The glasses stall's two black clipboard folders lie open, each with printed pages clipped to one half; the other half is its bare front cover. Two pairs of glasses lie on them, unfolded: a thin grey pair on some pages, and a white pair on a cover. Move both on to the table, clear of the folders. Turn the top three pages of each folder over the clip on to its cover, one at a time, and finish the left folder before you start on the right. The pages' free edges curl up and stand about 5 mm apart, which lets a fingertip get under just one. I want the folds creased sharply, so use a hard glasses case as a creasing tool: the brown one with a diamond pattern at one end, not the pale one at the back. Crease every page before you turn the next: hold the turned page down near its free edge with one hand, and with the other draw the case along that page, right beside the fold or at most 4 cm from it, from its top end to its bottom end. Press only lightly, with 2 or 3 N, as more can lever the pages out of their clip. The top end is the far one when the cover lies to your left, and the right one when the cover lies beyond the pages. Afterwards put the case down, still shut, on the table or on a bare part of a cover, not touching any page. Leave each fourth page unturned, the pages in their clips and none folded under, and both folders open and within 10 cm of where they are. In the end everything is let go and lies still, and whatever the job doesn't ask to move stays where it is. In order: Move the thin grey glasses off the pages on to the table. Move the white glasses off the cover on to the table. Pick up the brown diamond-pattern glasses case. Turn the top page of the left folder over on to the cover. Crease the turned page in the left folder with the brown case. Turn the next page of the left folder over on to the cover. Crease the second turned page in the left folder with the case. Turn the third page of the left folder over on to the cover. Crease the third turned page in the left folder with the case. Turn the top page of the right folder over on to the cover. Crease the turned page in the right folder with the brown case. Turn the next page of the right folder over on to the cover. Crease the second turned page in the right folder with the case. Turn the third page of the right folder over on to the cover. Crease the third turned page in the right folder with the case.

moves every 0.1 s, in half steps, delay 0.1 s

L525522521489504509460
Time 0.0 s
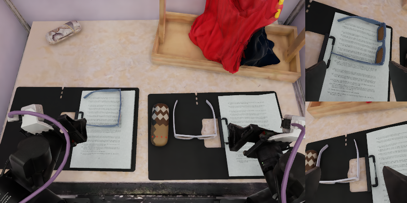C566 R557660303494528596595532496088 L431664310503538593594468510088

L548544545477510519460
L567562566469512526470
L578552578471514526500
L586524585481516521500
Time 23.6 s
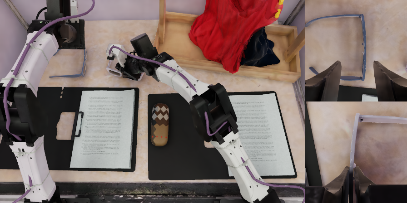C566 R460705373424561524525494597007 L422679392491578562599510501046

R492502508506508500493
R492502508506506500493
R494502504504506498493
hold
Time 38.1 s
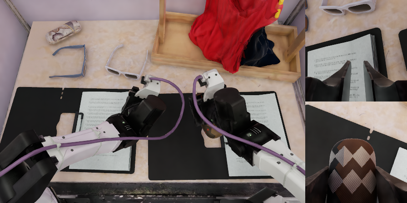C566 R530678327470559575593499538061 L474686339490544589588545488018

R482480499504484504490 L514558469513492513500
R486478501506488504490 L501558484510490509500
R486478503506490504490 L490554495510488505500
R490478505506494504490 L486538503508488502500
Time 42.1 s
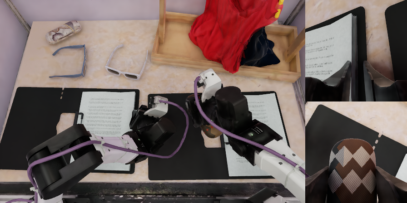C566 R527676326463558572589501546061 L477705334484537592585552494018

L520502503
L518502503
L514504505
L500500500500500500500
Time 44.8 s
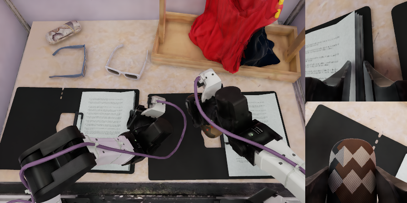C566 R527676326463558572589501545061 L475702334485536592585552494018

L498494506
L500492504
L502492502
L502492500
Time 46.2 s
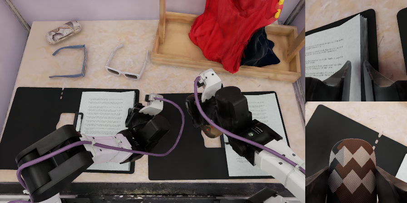C566 R527676326463558572589501545061 L473701335483537592586551495018

L481500513500494500500
L485500509
L492500506
L488496503486494507500
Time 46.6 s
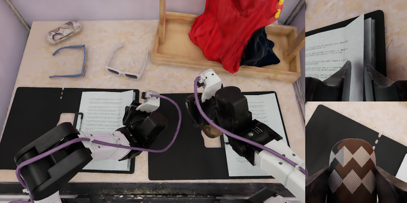C566 R527676326463558572589501545061 L470701337481537591586551498018

L482492505473492515500
L472492507461484520500
L466494508459478520500
L456506498461476520500
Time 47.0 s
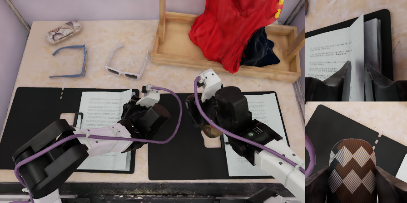C566 R527676326463558572589501545061 L469699340475544586583555496018

L449524485463480520500
L447540479467484522500
L459542478473488519500
L471530486481490513500
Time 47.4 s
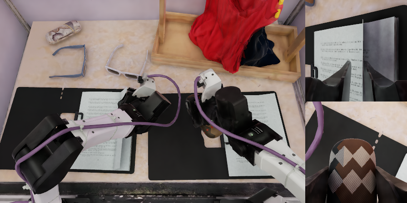C566 R527676326463558572589501545061 L463698340465553577580559496018

L478520493485492509500
L478516499490492507500
L476514501490492507500
L480514499492492506500
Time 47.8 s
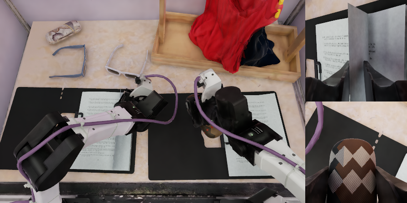C566 R527676326463558572589501545061 L460700339461556573579562494018

L482514499492494506500
L486514497494494506500
L488514497494496506500
L492512498494496506500
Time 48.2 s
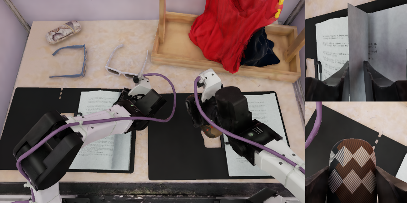C566 R527676326463558572589501545061 L459700339460557572579562495018

L494512498494496506500
L494512498496496506500
L496510498
L496506498
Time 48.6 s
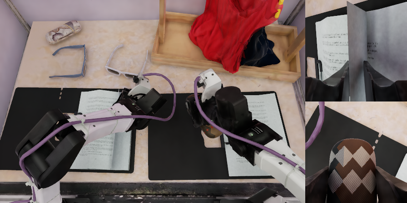C566 R527676326463558572589501545061 L458701339458558570577563494018

hold
L500496502
L502496504
L502496504
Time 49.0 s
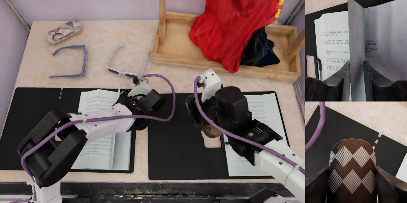C566 R527676326463558572589501545061 L457702338457558569577564494018

L502496504
hold
hold
hold
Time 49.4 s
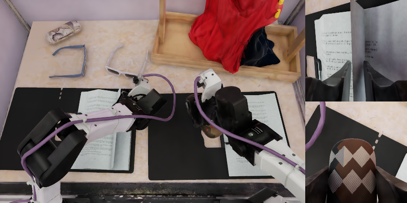C566 R527676326463558572589501545061 L458702338457558569577563494018

hold
L498488504502500500492
L494480506502498500492
L488460505502498500494
L482442505
L470422500
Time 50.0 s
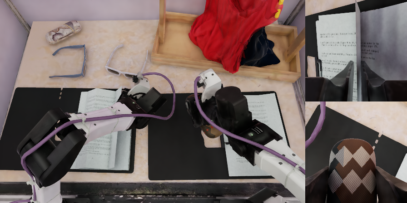C566 R527676326463558572589501545061 L457701339457558569577563495011

L462404500
L450396499502504498500
L442400499500504496500
L430416496496506496500
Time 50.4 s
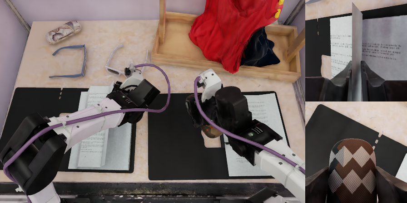C566 R527676326463558572589501545061 L452689341456557570579562499011

L422434490492506494500
L415464483490510493500
L413482485490512491500
L443500487490514491500
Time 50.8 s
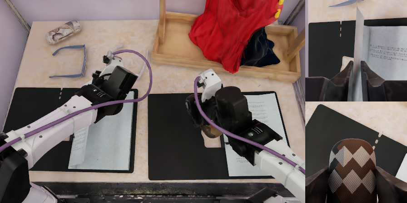C566 R527676326463558572589501545061 L439677342456557570581559503011

L450506495495516490500
L452508499497518486500
L462510498499518486500
L458508502501516484500
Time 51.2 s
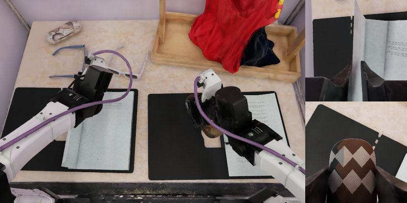C566 R527676326463558572589501545061 L426677340458560568582557501011

L472510507503518482500
L468518506501516484500
L482514505501516486500
L492512506503516486500
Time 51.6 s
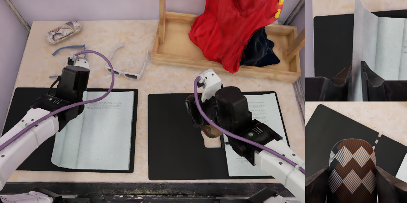C566 R527676326463558572589501545061 L417678340461562568585552501011

L500510506503518486500
L494512504503516488500
L496510504503514488500
L500508504503514490500
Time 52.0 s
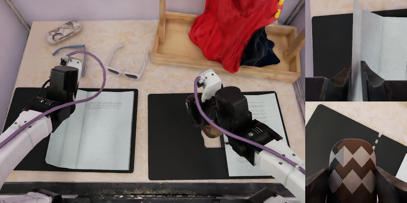C566 R527676326463558572589501545061 L413679341465564568587549499011

L502508504505514490500
L502508502505514490500
L500508502505514490500
L504504502505512490500
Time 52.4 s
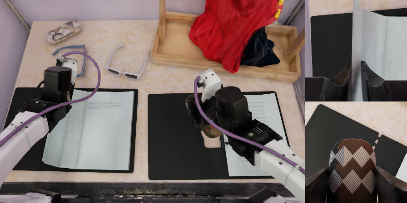C566 R527676326463558572589501545061 L411681341466565568588547499011

L510502503504512492500
L516500503504512492500
L518500503504512494500
L516500501504512494500
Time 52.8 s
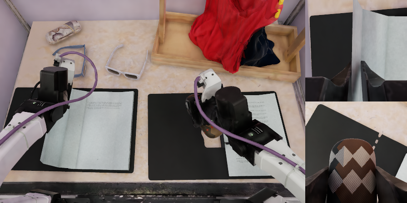C566 R527676326463558572589501545061 L410681341467566568589546499011

L516500501504512494500
L514500501504510494500
L510500503504508496500
L506500504
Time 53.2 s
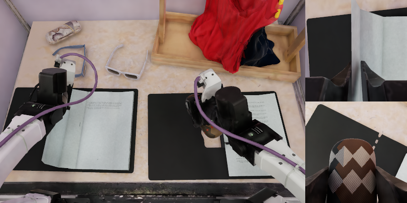C566 R527676326463558572589501545061 L411681341472565570590544496011

hold
hold
hold
hold
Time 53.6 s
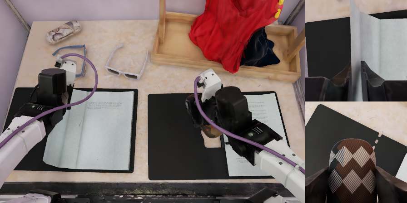C566 R527676326463558572589501545061 L412681342474565572590543494011

hold
L496502498
hold
R472502507502496500490 L482506497498498494540
R441504515502492500490 L466508496499498486540
R417506524502488500490 L454512498501500478538
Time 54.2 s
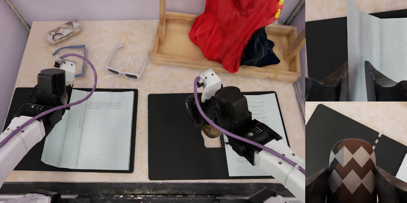C566 R526677326463559572589500546061 L410682341474565571591542495035

R398494531506486504490 L456510500503504474512
R396470543512490509490 L464510502503508472507
R393458550515492513490 L472508507503510472500
R393458550515492513490 L472514505504512470500
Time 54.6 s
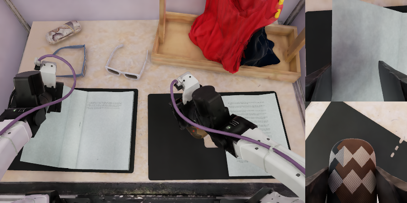C566 R514683327459564565584499554061 L399684340477568570595532500059

R391464546513492513490 L474520505504512470500
R394470540511492513490 L472528503504512468500
R392470540511492513490 L474536503504512468500
R392470540511492513490 L476544503504514468500
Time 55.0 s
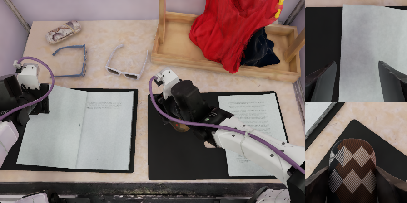C566 R498684333453562563580500560061 L390686339487569572598517502059

R392468540511492511490 L478548501504514468500
R390468538511490511490 L482548503503514474500
R388470536509490511490 L484548507505514478500
R390472534509490511490 L485550509505514482500
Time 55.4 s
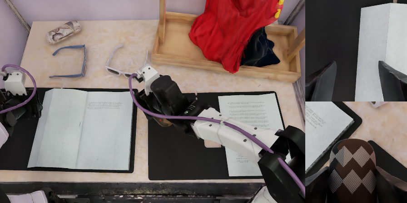C566 R486685337449561561577500564061 L384693337494570572600506502059

R390476532509490511490 L489552509505514488500
R390478530507488510490 L493552510505512490500
R390478528508488508490 L497552512504512494500
R388476526508486508490 L501550510504510494500
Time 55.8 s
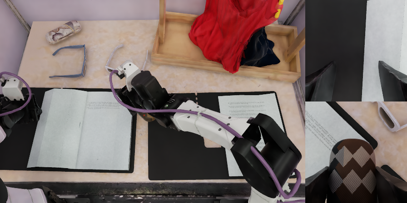C566 R471686342445559560574500568061 L380701337500570572600500500059

R389478522506484506490 L502550508504508496500
R393484516504484504490 L506548506504508496500
R395490514502484504490 L512542501500508496500
R397496511502482502490 L514532499498506494500
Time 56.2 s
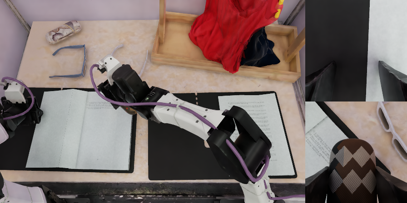C566 R456685348441555559571500571061 L379706338500567574600501499059

R397498509502480500490 L512526493496504496500
R398502507502480500490 L515526491494504494500
R398504507500480500490 L515526491492504494500
R408506503500482500490 L515526489490504493500
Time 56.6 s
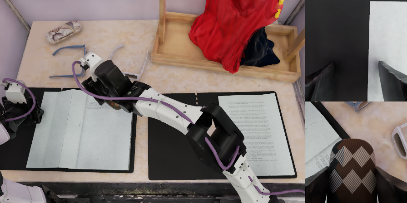C566 R442687352437554556566500575061 L379707339501565576600502498059

R428518498498486496490 L513526489490504493500
R450528491496488494490 L513526487490502493500
R462530490496490494490 L513526485488502493500
R471520488496492496490 L513526485488502495500
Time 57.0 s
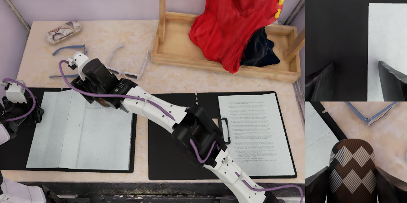C566 R433692355435555553563500578061 L379707340502564577600501497059

R475512489498492498490 L511526485488502495500
R477504489498492500490 L513526485488502495500
R474498491500492500490 L511526485488502495500
R474498491500494502490 L511526485488502495500
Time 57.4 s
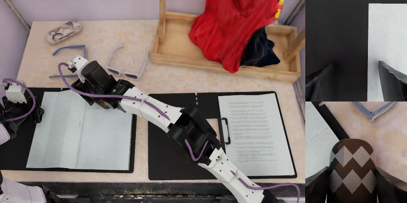C566 R432698355436558551562500578061 L379707340502564577600501497059

R476500491500494500490 L513526485488502495500
R479502489 L511526485488502495500
R476502491 L511526485488502495500
R478496491 L511526485488502495500
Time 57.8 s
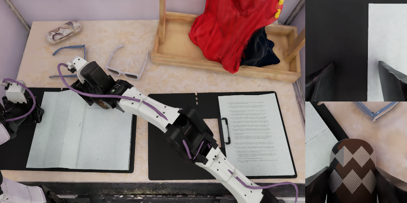C566 R431701356437559550562500578061 L379707340502564577600501497059

R481490489502494502490 L511526485488502495500
R481482487502494502490 L511526485488502495500
R481482487502494502490 L511526485488502495500
R481482487502494502490 L511526485488502495500
R481480489502494502490 L513526483488502495500
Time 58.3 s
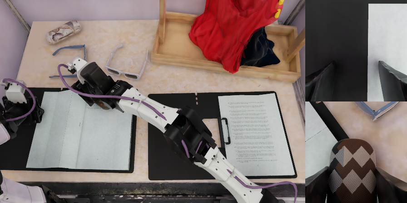C566 R430702356437559550562500578061 L379707340502564577600501497059

R483484489502494502490 L511526483488500495500
R487490489 L511526483488500495500
R495500490 L511526483488500495500
R500504496 L511526483488502495500
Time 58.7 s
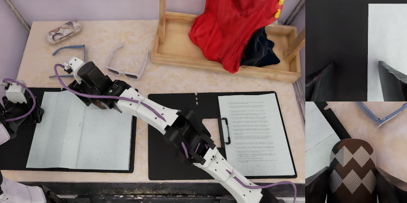C566 R428699355435558549560500580061 L379707340502564577600501497059

R504502502 L511526485488502495500
R504502504 L511526483488500495500
R504502504 L513526483488500495500
R504502504 L511526483488500493500
R504502504 L511526483488500495500
R504502504 L511526483488500495500
R504502502 L511526483488500495500
R504502504 L511526483488500493500
R502502502 L511526483488500495500
L511526483488500495500
R498510500 L511526483488500495500
R496522502 L511526483488500495500
R494532502 L511526483488500495500
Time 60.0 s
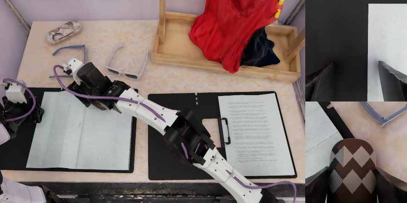C566 R428700354435558548560500580061 L379707340502564577600501496059

R492540504 L511526483488500495500
R490538503 L511526483488500493500
R490542501 L513526483488500493500
R490544495498500498490 L513526481486500493500
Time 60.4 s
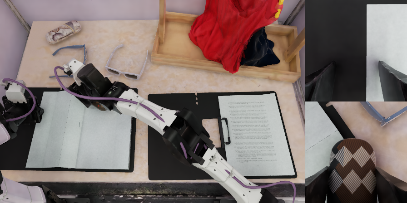C566 R427701355434558549560500580061 L379707340502564577600502496059

R493544488496498496490 L513526481486500493500
R493542476496496494490 L513526481486500493500
R494540466494494494490 L513526481486500493500
R495540450494490492490 L513526481486500493500
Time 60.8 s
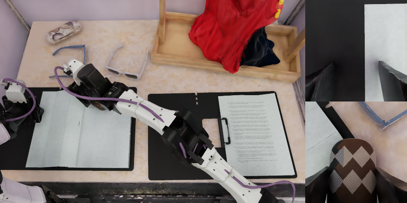C566 R426701355434556549560500580061 L378707341502564577600502496059

R494538432493488490490 L513526481486500493500
R497534412491484487490 L515526479486500493500
R496534394487482483490 L513526479486500493500
R494532378485478481490 L513526479486500493500
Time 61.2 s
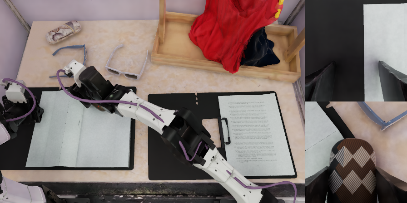C566 R426702354433554551559498581061 L378707341501564577600502496059

R489528371485476483490 L513526479486500493500
R487526367483474485490 L515526479486500493500
R489524367483474485490 L515526479486500493500
R489524369483472487490 L513526479486500493500
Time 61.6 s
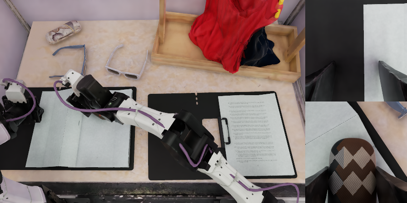C566 R427702345433557547555496583061 L378707341502564577600502496059

R491526369483472487490 L513526481486500493500
R491524369483472489490 L515526479486500493500
R491526369483472489490 L513526479486500493500
R491526367485470489490 L513526479486500493500
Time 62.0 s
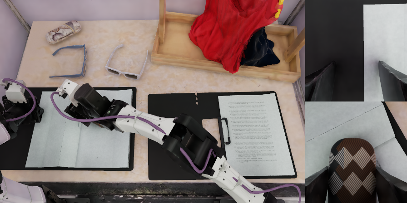C566 R426702336431559542549495587061 L378707341502563577600502496059

R491528367485470489490 L513526479486500493500
R493526365485470489490 L513526481486500493500
R493524365483470489490 L513526479486500493500
R495524364483470489490 L513526481486500493500
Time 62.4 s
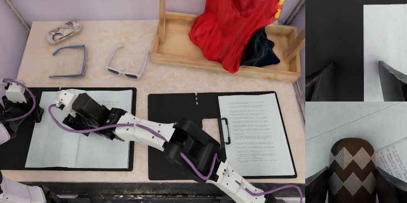C566 R425702327429560537543494590061 L378707341502563577600502496059

R497522366483470489490 L513526479486500493500
R499522364483470489490 L513526479486500493500
R501520366483470489490 L513526479486500493500
R501520368483470489490 L513526481486500493500
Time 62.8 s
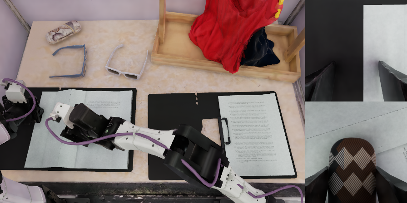C566 R424702316427561531535494593061 L378707341502563577600502496059

R503518370485470489490 L513526479486500493500
R505520372485472489490 L513526479486500493500
R507522370485472489490 L513526481486500493500
R507524372485472487490 L513526479486500493500
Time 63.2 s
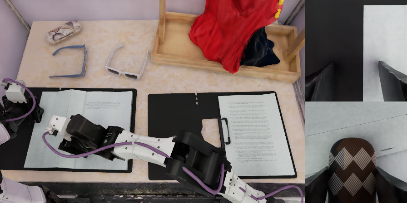C566 R423702306425562525527495596061 L379707341502563577600502496059

R509520374485472487490 L513524481486500495500
R511518374485472487490 L511524481486500495500
R515516373485474487490 L511524481486500495500
R516516393485478487490 L509524480488500495500
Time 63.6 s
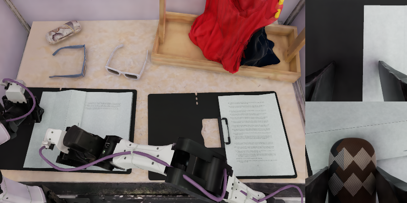C566 R422702296424563519519494598061 L379707341502563577600501496059

R515514399485480487490 L511524481488500495500
R517512409485482487490 L511524481488500495500
R519516411485482487490 L511524481486500495500
R521516415485482487490 L511524481486500495500
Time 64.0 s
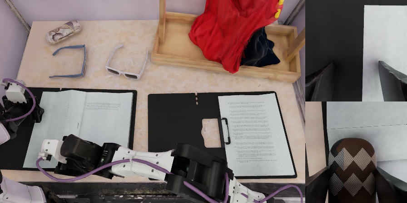C566 R422702289424563514514495599061 L379707341502563577600501496059

R520514423487484489490 L511524481486500495500
R521512435487488489490 L511524483488500495500
R521508441487490489490 L511524481488500495500
R521506445487490489490 L511524481488500495500
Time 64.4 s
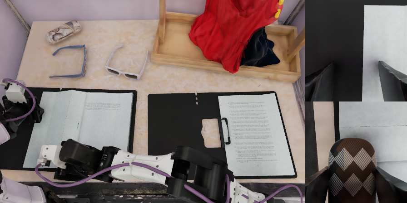C566 R421702286424564512511495599061 L379707341502563577600501496059

R525490451487492489490 L511524481486500495500
R528476453487492489490 L511524481486500495500
R526476455487492489490 L511524481486500495500
R522478461488494491490 L511522483488500495500
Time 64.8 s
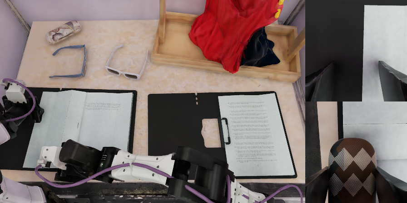C566 R423703284425566509509496600061 L379707341502563577600501496059

R516476469492496498490 L511522483488500495500
R511478473492496500490 L511522483488500495500
R500500500500500500490 L511524481488500495500
L511524481488500495500
L511524481486500495500
L511524481486500495500
L511524481486500495500
L509524480488500495500
L511522483488500495500
L511522483488500495500
L511524483488500495500
L511524481488500495500
L511524481488500495500
L511524481486500495500
R500498498502500508490 L511524481486500495500
R500500500501500518490 L511524481486500495500
R500500498503500526490 L511524481488500495500
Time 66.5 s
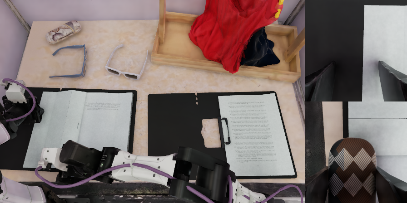C566 R424703283426567508508497600061 L379707341502563577600501496059

R502500498502498530490 L511522481488500495500
R500502498500498530490 L511524481488500495500
R500504498498498530490 L511524481486500495500
R504478496497496524490 L511524481486500495500
